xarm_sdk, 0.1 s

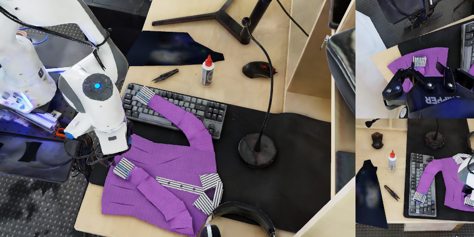R 357 -213 82, 1 1 -100, 38 93 2, 71. Camera 608 -701 1120, -8 52 -85, 99 16 1
arm.set_servo_cartesian([357.1, -212.8, 82.0, 179.1, 0.4, 157.8])
arm.set_gripper_position(684)

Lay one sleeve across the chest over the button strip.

arm.set_servo_cartesian([364.1, -229.0, 71.7, 180.3, 0.1, 157.7])
